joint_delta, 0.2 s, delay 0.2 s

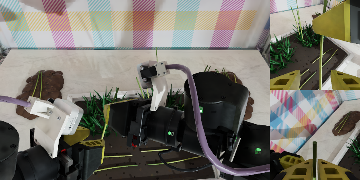R joints 56 67 44 12 -7 35, 212 41 272, 45 87 -19, 66 -47 -58, 3. L joints -64 41 37 -21 -19 -17, 174 76 234, 66 -63 -41, -63 -76 15, 38. Camera -30 -1 585, 68 -1 -73, -1 -100 0

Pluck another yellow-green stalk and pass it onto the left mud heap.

R500500500500500500497 L529577474617544521501
